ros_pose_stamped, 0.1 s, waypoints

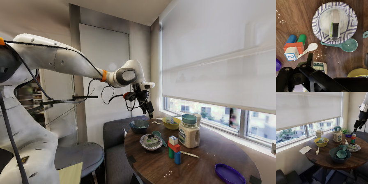R 506 0 212, 27 -5 -96, 11 99 -2, 88. Camera 216 -457 403, 43 90 -7, 90 -44 -2
pose: {position: {x: 0.5061, y: -0.0004, z: 0.2119}, orientation: {x: 0.050, y: 0.989, z: -0.020, w: 0.139}}
gripper: {position: 0.0880}

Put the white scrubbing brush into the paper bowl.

pose: {position: {x: 0.5038, y: 0.0091, z: 0.2089}, orientation: {x: 0.035, y: 0.992, z: -0.003, w: 0.122}}
gripper: {position: 0.0874}
